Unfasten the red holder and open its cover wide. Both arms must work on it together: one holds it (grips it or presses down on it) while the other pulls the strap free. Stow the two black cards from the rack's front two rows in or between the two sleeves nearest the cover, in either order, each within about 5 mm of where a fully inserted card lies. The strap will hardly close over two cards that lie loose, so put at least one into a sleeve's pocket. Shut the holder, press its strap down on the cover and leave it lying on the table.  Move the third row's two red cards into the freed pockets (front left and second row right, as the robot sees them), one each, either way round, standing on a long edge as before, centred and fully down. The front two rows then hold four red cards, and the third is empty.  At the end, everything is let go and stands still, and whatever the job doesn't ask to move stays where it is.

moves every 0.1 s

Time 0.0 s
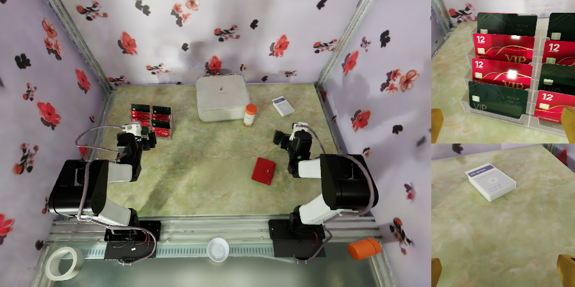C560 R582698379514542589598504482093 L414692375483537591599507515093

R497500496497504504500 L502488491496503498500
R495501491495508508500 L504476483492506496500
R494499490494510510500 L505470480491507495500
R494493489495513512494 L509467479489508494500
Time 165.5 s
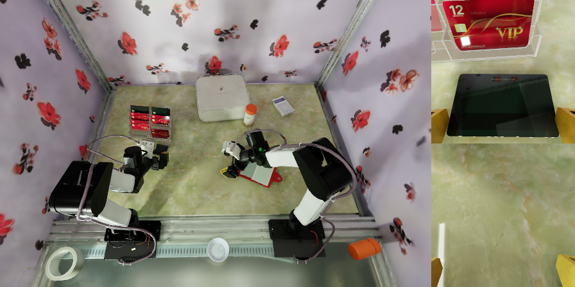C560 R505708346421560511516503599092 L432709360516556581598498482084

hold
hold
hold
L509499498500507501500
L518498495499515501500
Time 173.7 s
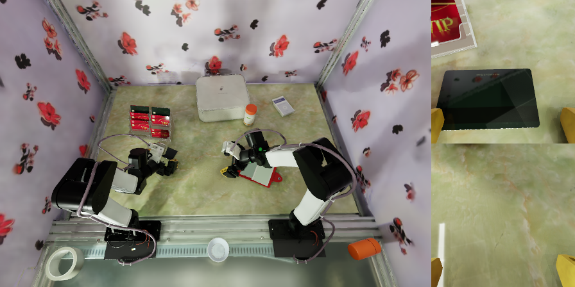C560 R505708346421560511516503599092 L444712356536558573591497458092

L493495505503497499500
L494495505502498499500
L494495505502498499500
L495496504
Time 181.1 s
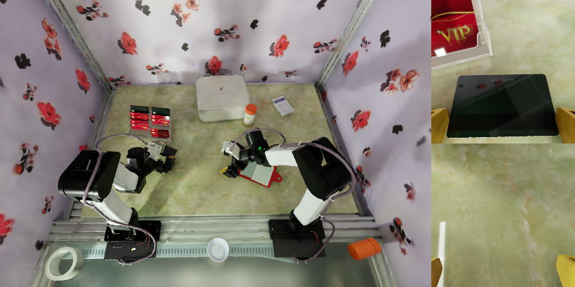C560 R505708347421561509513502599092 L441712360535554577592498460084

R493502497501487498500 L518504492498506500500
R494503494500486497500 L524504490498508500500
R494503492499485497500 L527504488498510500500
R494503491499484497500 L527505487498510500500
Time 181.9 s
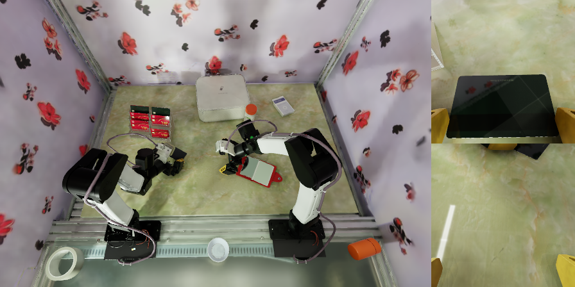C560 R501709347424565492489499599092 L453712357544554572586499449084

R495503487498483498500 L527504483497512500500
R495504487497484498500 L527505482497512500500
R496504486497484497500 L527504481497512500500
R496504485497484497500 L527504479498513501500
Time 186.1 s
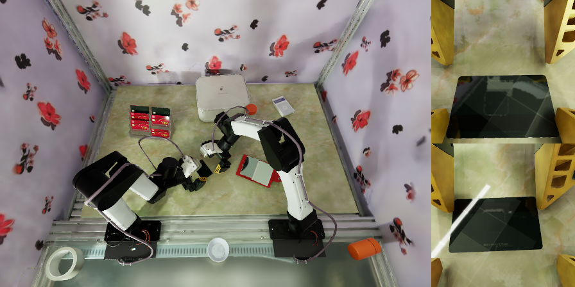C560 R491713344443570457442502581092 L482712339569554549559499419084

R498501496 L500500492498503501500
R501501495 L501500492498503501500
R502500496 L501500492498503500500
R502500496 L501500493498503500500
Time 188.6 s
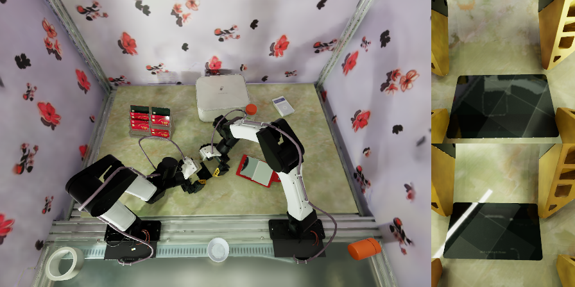C560 R489714341442568455441503581092 L482712336570556544555497417084

R503499501502502497500 L500498504
R503499501502501497500 L500498504
R502499503 L500497504
R501499503 L500498504
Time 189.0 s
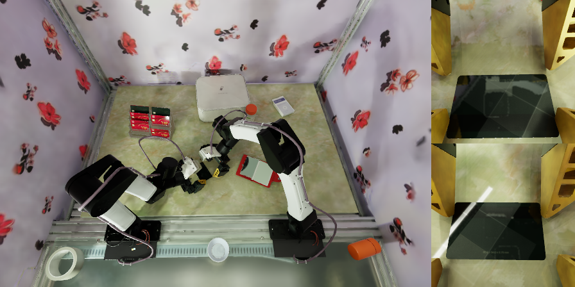C560 R489713340443570456442503581092 L482712336570556544555497417084

R501499503 L500498504
R501499503 L500498504
R501499502 L500498504
R501499502 L500498503
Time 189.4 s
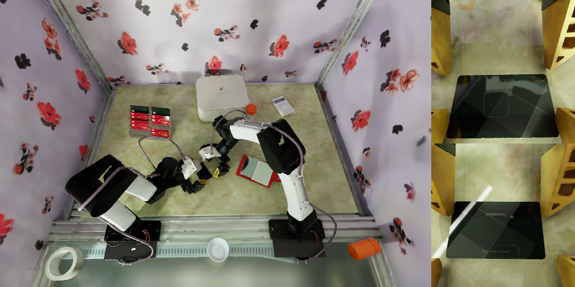C560 R489714340443570457442503581092 L482712336570556544555497417084

R501499502 L500498503
L500498503
L500498503
L501498503
L501498503
L501498502
L501498502
L501498502
L501498502
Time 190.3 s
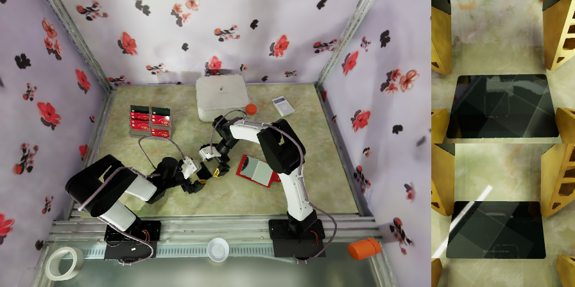C560 R489714340444570457442503581092 L482712336569556545556497417084

L501498502
L501498502
L501498501
L502498501
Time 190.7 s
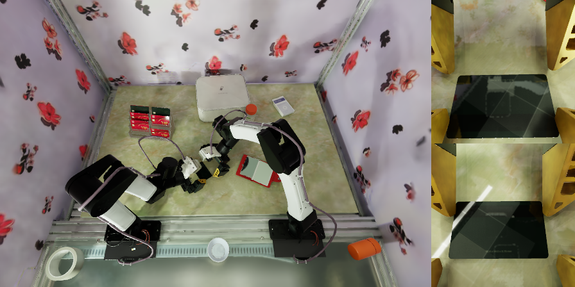C560 R489714340444570457442503581092 L482712336569557545557497418084

L502498501
R498499499 L501498500
R497499499500501501500
R496499498
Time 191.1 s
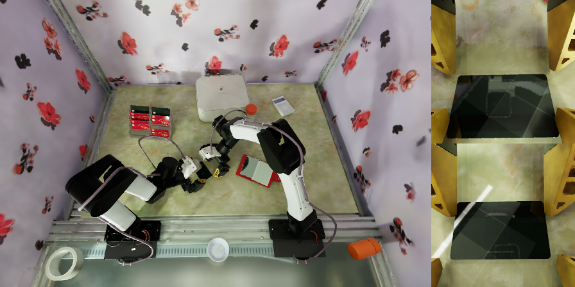C560 R490714340444570457442503581092 L482712337569556546557497418084

R495499498
R494499497
R493499496
R492499495500502502500
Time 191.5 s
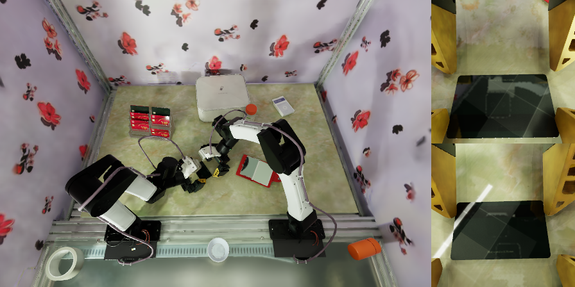C560 R490713340444571457443504582092 L482712337569556546557497418084

R491499494501502503500
R492499495501501503500
R492499497501500504500
R493499499501500504500
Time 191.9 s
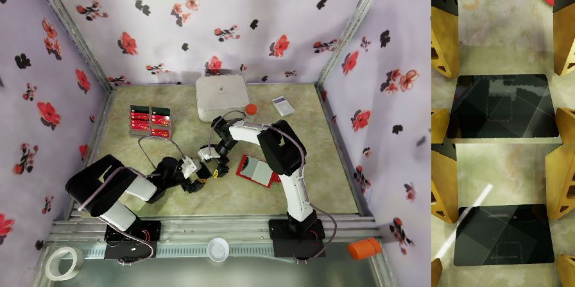C560 R489713339444572458444505582092 L482712337569556546557497418084

R493499499501500504500
R493499499501500504500
R493499499501500504500
R494499498500500504500
R495499498500500503500
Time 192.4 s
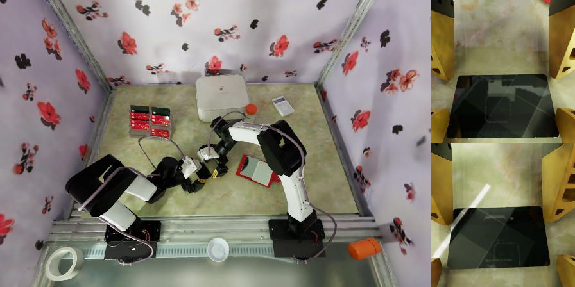C560 R488714340443571459444503583092 L482712337569556545557497418084

R497499498
R498498498
R499498498
R499498498
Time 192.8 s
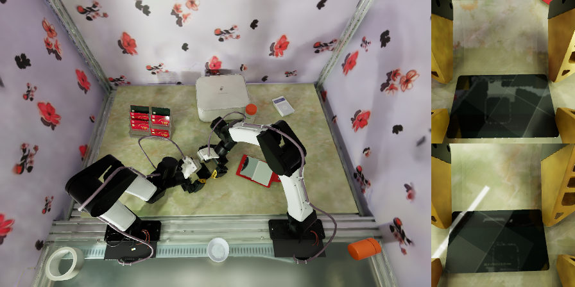C560 R487714339442571459444502583092 L482712337569556545556497417084

R500498499
hold
hold
hold
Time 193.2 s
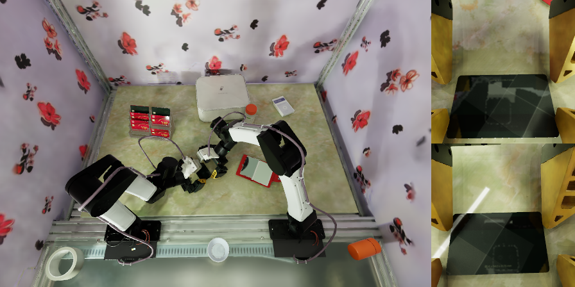C560 R487713339442570459444502583092 L482712337569556545556497417084

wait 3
L500499500
L500497500
L500498500
hold
L499503499
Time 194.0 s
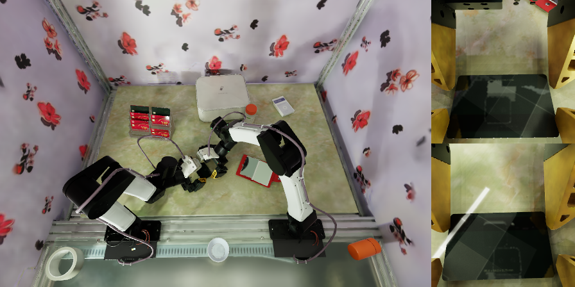C560 R487713339442570459444502583092 L482710337570555546556498417084

L499504499
L499504499
L499504499
L499504498
L499503499
L500503499498500501508
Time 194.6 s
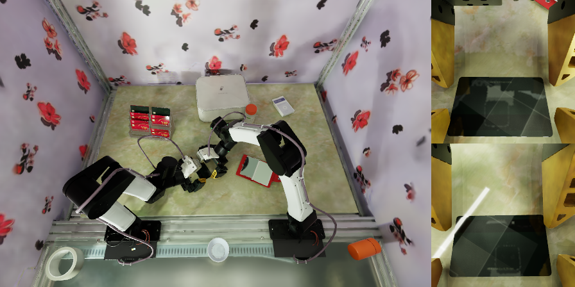C560 R487713339442570459444502583092 L482711337569556546556498417082

hold
hold
L500500500
L500500500
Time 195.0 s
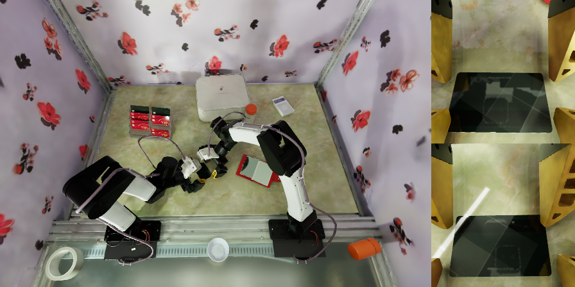C560 R487713339442570459444502583092 L482712336569557545556497417081

hold
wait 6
L500500500500500500514
L500500500500500500512
L500500500500500500507
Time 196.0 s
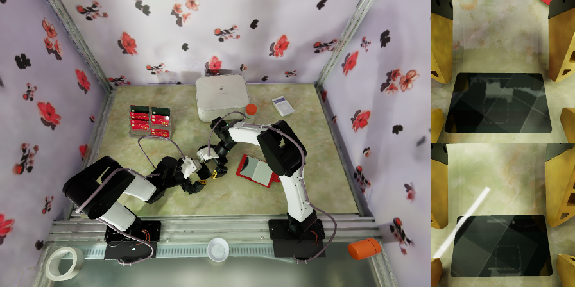C560 R487713339442570459444502583092 L482712336569557545556497417092

hold
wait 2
L496493497
L492487495
L486481495497500501500
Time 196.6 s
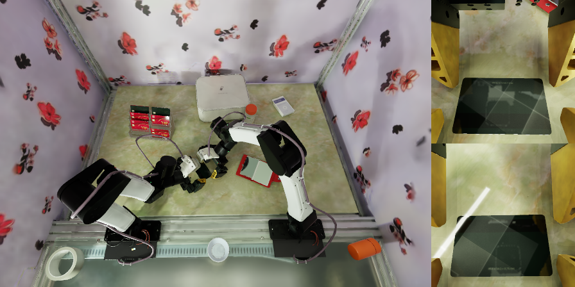C560 R487713339442570459444502583092 L481709337569555546557497418092

L480482494493500502500
L473489498483500504500
L470491503476501505500
R500496500 L470489506472501505500
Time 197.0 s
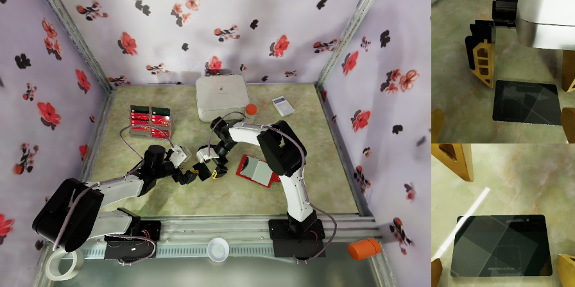C560 R487713339442570458444502583092 L472699343567557546562491422092

R500491500 L470490501469503504500
R499488500501500498500 L471491494467504503500
R499487501503500496500 L471493491465505503500
R498489503507500492500 L473494488464505502494
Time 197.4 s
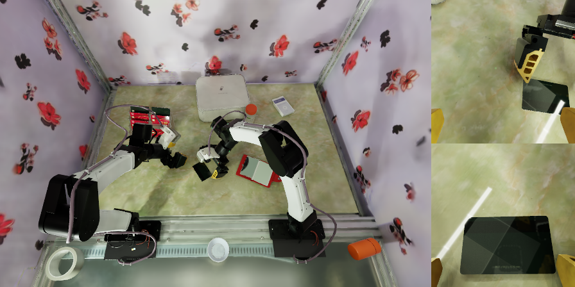C560 R488711338443571458444504583092 L461692353565568534564475427091

R496493505511500487500 L475492487464504501494
R495494506513500484500 L476489485464503500488
R496495507514501482500 L478487485465503500488
R498497508511502486500 L487491479471503499488
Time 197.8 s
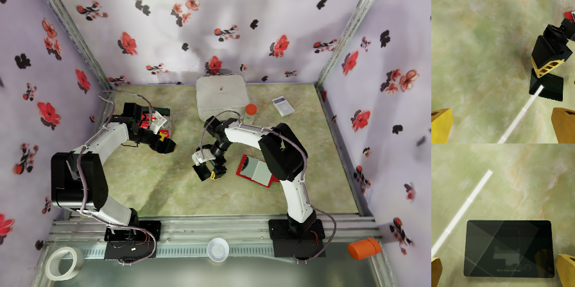C560 R487710337454581464442504582092 L452687360564575518566460436076

R500498510511503487500 L490492477473503499488
R501498510510503488500 L492492476474503498488
R499496510510502489500 L491489483476502498488
R497494510510502490500 L492489484479501498488
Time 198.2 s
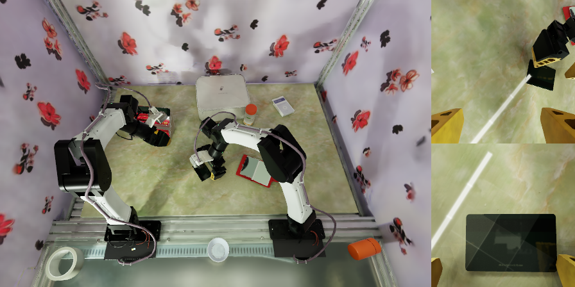C560 R488711337463587469443505582092 L448686361563577508566452442061

R497494509508502493500 L497492479482502498488
R497495509510502490500 L501494477485502498488
R497496509512502486500 L503496478487502498489
R496495509515501483500 L503497481489502498494
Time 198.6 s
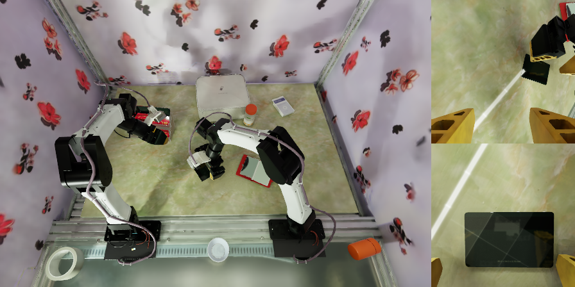C560 R487710337472593476444504582092 L447684360563577502566447446042

R497497509515501482500 L503497483490501498500
R501502509515502479500 L503497484491501498500
R504505510515504478500 L503497485492501498500
R505511509513504479500 L502497487493501498500
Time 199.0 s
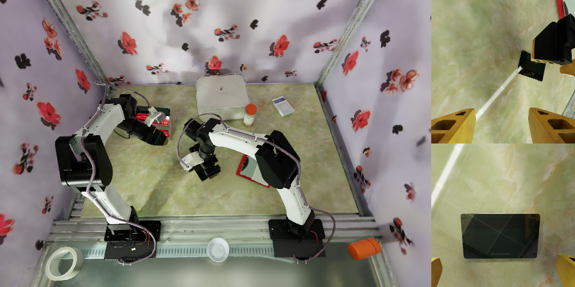C560 R485706338483598488443500582092 L447684358564577499565445447041

R507516508511504479500 L502498490494501498500
R508520508508503483500 L501499493496500499500
R506521509506503488500 L501499496
R504520509504502492500 L500499498
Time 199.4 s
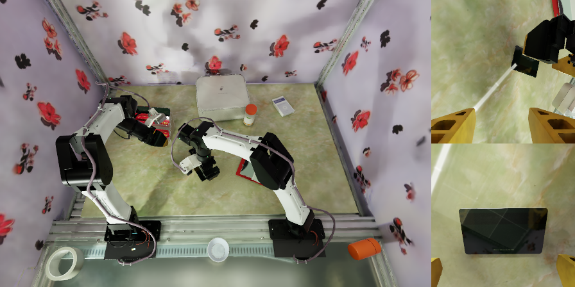C560 R487707338496600495444502583092 L448684356565576495564442449041

R502521508504502494500
R501520507503501495500
R501519507503501495500
R501519506503501495500
R501519506503501495500
R501519506502501495500
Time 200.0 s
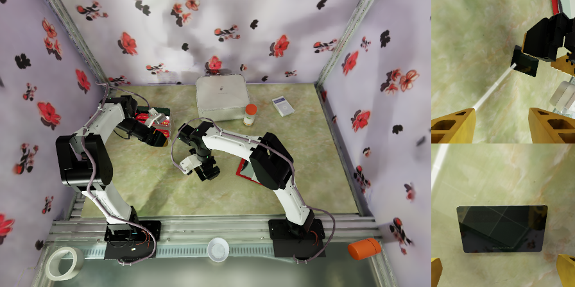C560 R487708338497600496445502583092 L448684356565576494564442450041

R500519506502501495500
R499516505502501496500
R497508505503501499500
R495500504503500501500
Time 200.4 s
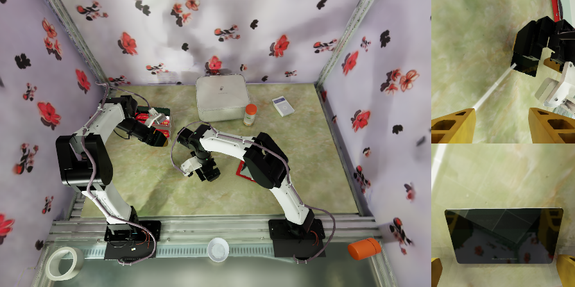C560 R488713339502600496446504584092 L448684356565576494564442450041

R496497503
R498497502
R498497501
R498497501
R498497501
R499497501
R499497500
R499498500
R499498500
R499498500
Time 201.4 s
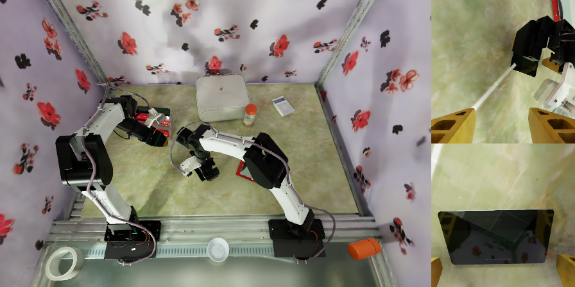C560 R487713340501600498446502584092 L448684356565576494564442450041

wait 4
R499501498
R498502496
R497503495
R496505494
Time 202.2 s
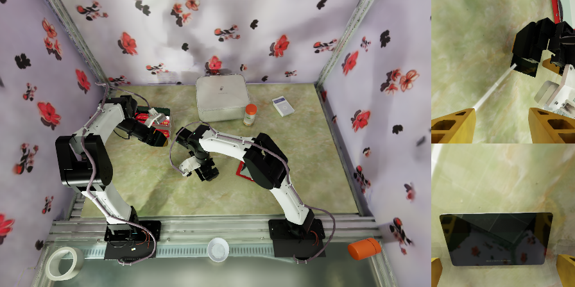C560 R487713339501600498445502584092 L448684356565576495564442450041

R497506495
R498507497
R500509499
R500511499
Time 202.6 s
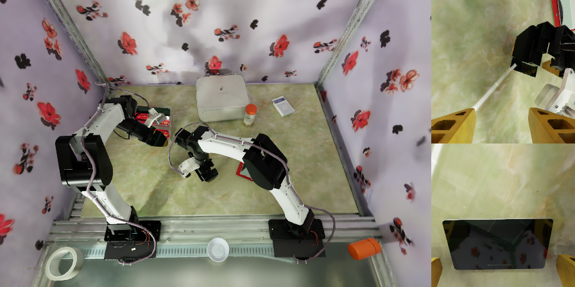C560 R486713338500600499445501583092 L448684356565576495564442450041

R501512499
R502514498
R503513498
R504514497
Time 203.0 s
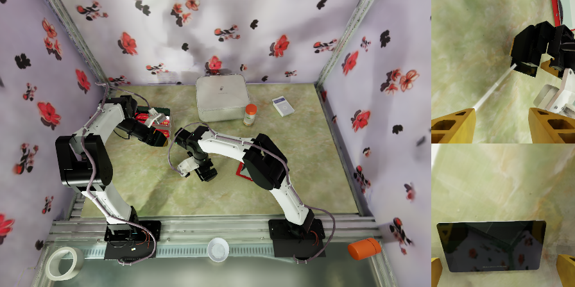C560 R485713339499600499445500583092 L448684356565576495564442450041

R505514496498501498500
R505514496498501498500
R505513496498501498500
R506513496497501497500
